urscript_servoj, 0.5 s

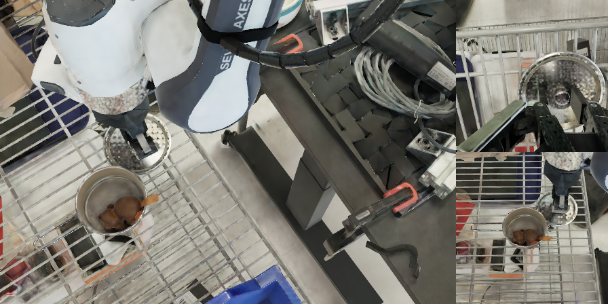R joints -14 40 1 -122 -2 163 -11, 539 -124 17, 1 0 -100, 0 100 0, 32. Camera 582 225 807, -18 -31 -93, -87 49 0
servoj([-0.2411, 0.7058, 0.0131, -2.1310, -0.0395, 2.8425, -0.1942])
rq_move(161)

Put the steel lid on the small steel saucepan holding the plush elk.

servoj([-0.2304, 0.7026, 0.0087, -2.1358, -0.0400, 2.8368, -0.1882])
rq_move(255)
